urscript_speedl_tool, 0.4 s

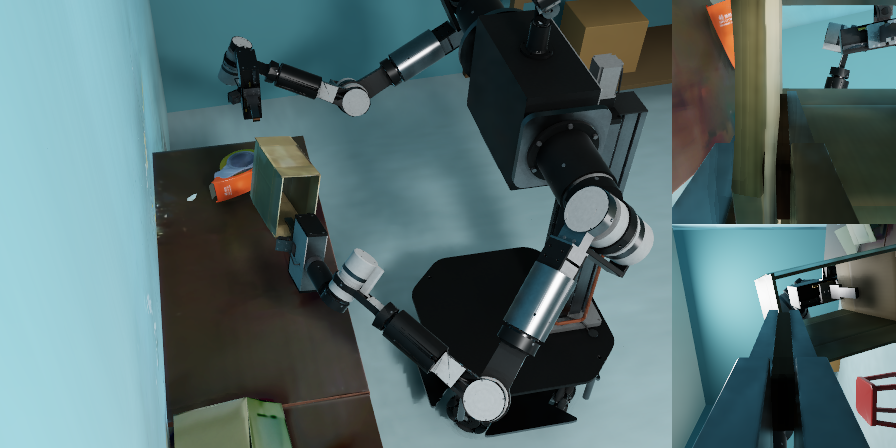R -183 1212 1623, 19 2 -98, -1 100 2, 0. L -102 1327 1387, -34 18 92, 14 -96 24, 2. Base. Camera 1516, 0 69 72, 100 0 0

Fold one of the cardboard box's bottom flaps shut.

speedl(in_tool([0.000, -0.006, 0.060, 0.01, -0.01, 0.00]), a=5) # right
rq_move(255) # right
speedl(in_tool([0.034, 0.039, -0.028, -0.41, -0.37, -0.48]), a=5) # left
rq_move(255) # left
set_base([0.000, 0.000, 0.000])
